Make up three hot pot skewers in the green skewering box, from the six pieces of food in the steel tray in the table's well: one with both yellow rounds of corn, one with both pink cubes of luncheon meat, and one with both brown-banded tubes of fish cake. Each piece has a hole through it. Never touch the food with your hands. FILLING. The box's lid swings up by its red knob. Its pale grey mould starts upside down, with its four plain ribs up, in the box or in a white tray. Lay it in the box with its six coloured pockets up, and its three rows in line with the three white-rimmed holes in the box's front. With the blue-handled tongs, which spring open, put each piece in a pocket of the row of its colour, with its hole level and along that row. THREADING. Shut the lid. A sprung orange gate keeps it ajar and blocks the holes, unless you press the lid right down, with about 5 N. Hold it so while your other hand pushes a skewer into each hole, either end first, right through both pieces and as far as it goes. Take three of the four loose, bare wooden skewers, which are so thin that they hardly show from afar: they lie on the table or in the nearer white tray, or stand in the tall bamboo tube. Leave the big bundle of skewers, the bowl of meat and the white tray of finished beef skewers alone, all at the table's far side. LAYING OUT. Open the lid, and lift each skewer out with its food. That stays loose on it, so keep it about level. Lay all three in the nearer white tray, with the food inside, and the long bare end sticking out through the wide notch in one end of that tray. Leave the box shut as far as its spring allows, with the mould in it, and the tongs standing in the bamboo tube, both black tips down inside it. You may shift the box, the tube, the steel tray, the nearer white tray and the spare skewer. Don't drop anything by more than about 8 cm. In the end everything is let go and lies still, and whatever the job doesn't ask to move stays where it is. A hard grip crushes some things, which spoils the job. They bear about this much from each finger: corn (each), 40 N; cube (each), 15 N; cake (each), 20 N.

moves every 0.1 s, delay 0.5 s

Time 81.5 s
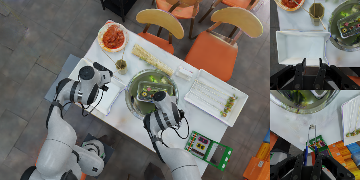C582 R572815239544580459581485557035e557710160 L449801298500600500585500448046e421700186

R542508438476482478500
R540516442477483479500
R533522453482486482500
R527526464486488485500
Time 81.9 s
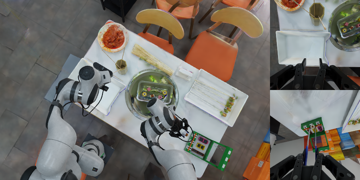C582 R584812222565555448568488572035e555709160 L449801298500600500585500448046e421700186

R519526478492491488500
R513525489496494491500
R508520496499495493500
R506517500501496494500
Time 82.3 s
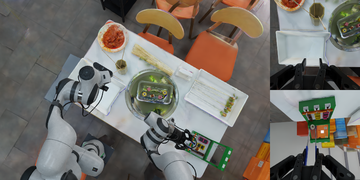C582 R594816204581528449554497584035e554710161 L449801298500600500585500448046e421700186

R505508503502497495500
R504502504503497495500
R504497505503497496500
R504495504503497495500
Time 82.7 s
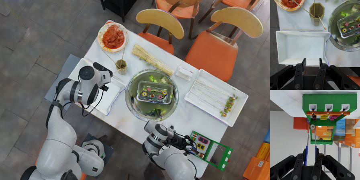C582 R599825196586516452548503587035e557715168 L449801298500600500585500448046e421700186

R505494504503497495500
R505494503503497495500
R504496502502498496500
R502498500502498498500
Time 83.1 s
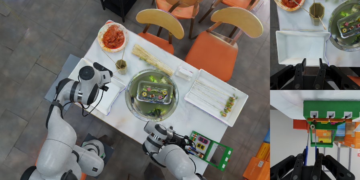C582 R599830195586515452548504588035e558718172 L449801298500600500585500448046e421700186

R501499499
R501500498
R501500497
R501500498
